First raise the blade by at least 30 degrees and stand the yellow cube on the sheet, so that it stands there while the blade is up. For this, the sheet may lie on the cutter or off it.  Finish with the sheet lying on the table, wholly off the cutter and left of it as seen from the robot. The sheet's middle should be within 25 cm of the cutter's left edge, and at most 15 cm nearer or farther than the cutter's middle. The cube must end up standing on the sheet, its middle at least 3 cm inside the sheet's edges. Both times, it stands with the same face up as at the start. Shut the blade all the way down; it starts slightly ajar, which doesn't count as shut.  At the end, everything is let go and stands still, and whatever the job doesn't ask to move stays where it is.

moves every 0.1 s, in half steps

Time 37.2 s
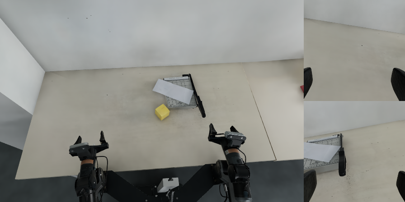C560 R585702333499531595599516496100 L430704322484531594597490520099

R496496504490498499495
R493494507480496498495
R486488523462490495488
R481484537448486494490
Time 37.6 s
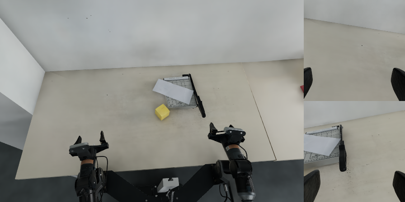C560 R584702335497545589599515496088 L430704322484531594597490520099

R475492556441484491485
R472502568437484489489
R470524578437484487484
R469540584437484485489
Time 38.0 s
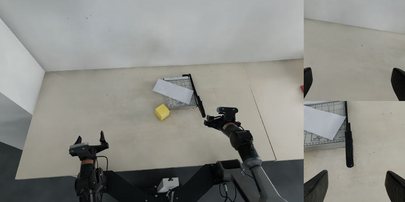C560 R579703346492574566600510501068 L430704322484531594597490520099

R469558582441484483487
R470566576445484483491
R473566562455486484491
R478562548463488487494
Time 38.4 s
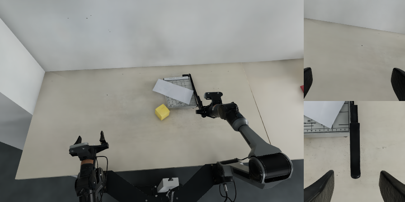C560 R574714359495592540600503506054 L430704322484531594597490520099

R485546533475492490495
R490534521483494493500
R495516510490496495500
R500506504494496498500
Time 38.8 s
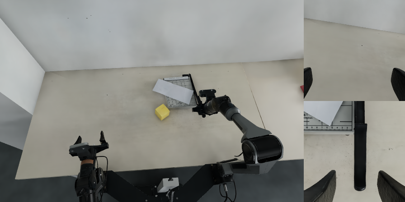C560 R572719362496595531600501509050 L430704322484531594597490520099

hold
hold
hold
hold
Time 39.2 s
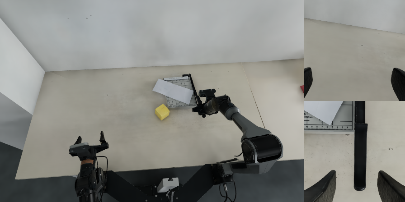C560 R572719362496595530599500510050 L430704322484531594597490520099

hold
hold
hold
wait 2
R503520506500500500493 L507476507496504498500
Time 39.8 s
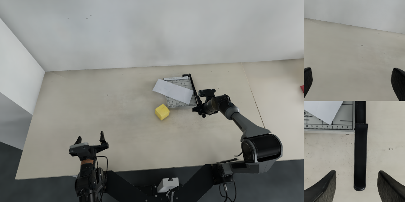C560 R572720362497596529599500511049 L430704322484532594597490520099

R507538511500500500493 L515452513490510495500
R507554515502502500491 L529410538483518493490
R509562515502502500493 L539382559479524490490
R505550510502502500495 L545378588475526490488
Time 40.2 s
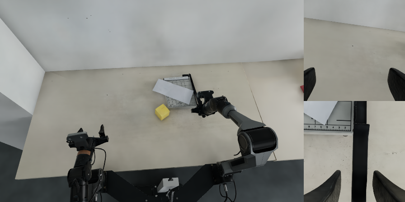C560 R572728364497596529599500511038 L434690328494542591599489511089

R505536508 L550388606473526490492
R504520502502502500475 L556412625471528490490
R504512500502502500475 L561430633473528490493
R504506498500502500488 L571456640473528490491
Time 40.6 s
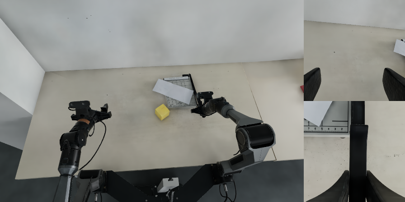C560 R573730365497595530600500510018 L443676349510557582599485499076

R502502498500500500495 L577474643475526492493
R502484502500500500495 L583498643474526494491
R500464506500498500495 L585516639474524494494
R499432516504498500505 L590534632476524494492
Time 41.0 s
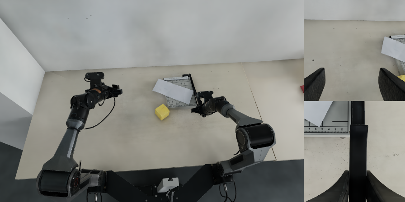C560 R573729365497596528600500510018 L455677374522569569597481488065

R498404530512498501500 L594546624476524494494
R497384540518498501500 L599564614478524494492
R494374550522498502500 L602574607478522494494
R493372562526498502500 L603586593480522496493
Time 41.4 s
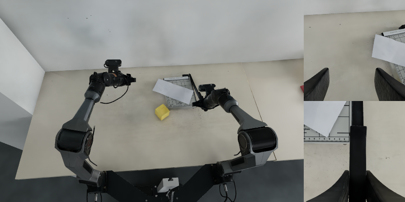C560 R572717369497596527600500509018 L471690393531577555595477479055

R492370572528498502500 L604594583480522496495
R491368584532498503500 L605604567480522496493
R488366595536498503500 L604610557480522496495
R488374603536496503500 L597608542482520499494
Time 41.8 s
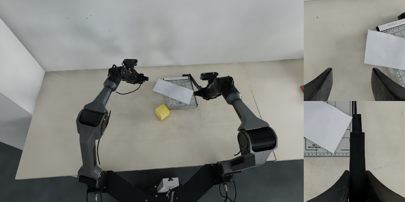C560 R572702377497595532600501509017 L487710405537583542592473471047

R487382609538496503500 L590604531484518499500
R487396607538496503500 L575586520488514497500
R488410603536496503500 L563570513490512497500
R491430588532496501500 L546544508494510498500
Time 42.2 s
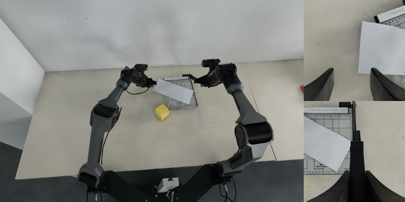C560 R571690388496592539600501508017 L497727408540586532590471467044

R492446574528496500500 L534526505496508498500
R493462558524496500500 L522508502
R494472548522496500500 L514496501
R494476544522496500500 L510490501
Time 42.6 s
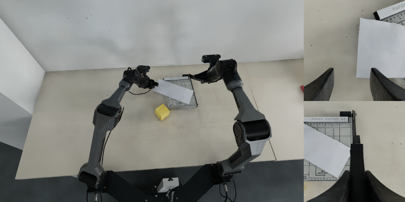C560 R570687391496591541600501508017 L499730408540587530589471466044

R495476542522496500500 L510490499
R495476542522496500500 L510490499
R495478542522496500500 L510492499
R497478542522496500500 L508492499
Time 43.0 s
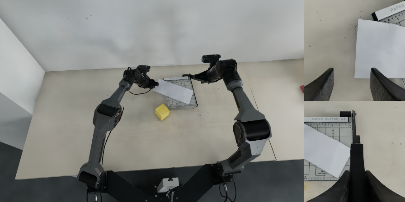C560 R570687391496591541600501508017 L500729408541586530589470465044

R497478542522496500500 L506494500
R495478542522496500500 L504496500
R495476542522496500500
R495478542522496500500
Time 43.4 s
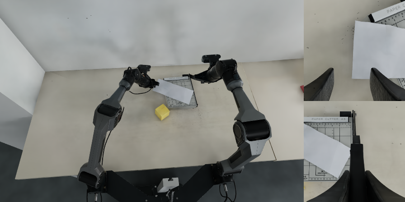C560 R570687391496591541600501508017 L501728409541586530588470465044

R495476542522496500500
R495476542522496500500
R497478542522496500500 L513516513
R497478542522496500500 L526532526
R497476542522496500500 L530550527
R495478542522496500500 L526560520498500500500
